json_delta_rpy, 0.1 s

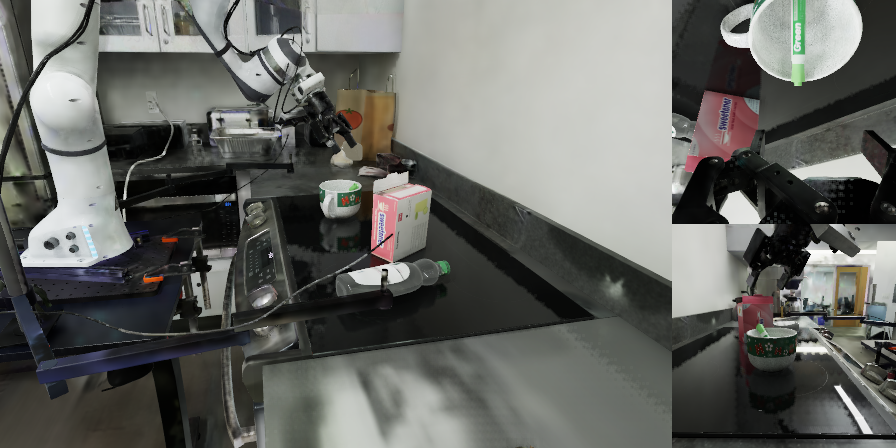R 619 128 194, 48 -40 -78, 65 76 1, 84. Camera 371 -952 423, 18 91 -38, 98 -20 0

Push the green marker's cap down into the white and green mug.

{"arm": {"position": {"x": 0.3, "y": 0.4, "z": 0.2}, "rotation": {"roll": 0.1, "pitch": -0.1, "yaw": 0.1}, "grip": 1.00}}
